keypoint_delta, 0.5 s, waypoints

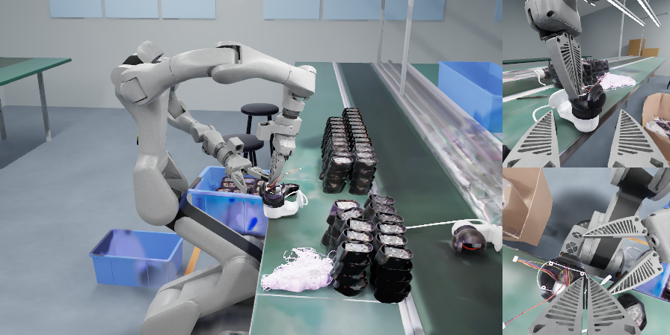R 74 661 1682, -22 98 5, -21 -10 97, 4. L 30 692 1704, 56 25 -79, -82 0 -58, 112. Camera 776, 0 34 94, 100 0 0

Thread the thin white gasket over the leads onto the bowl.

R500500499504502487498499516 L500500500497499497504499503
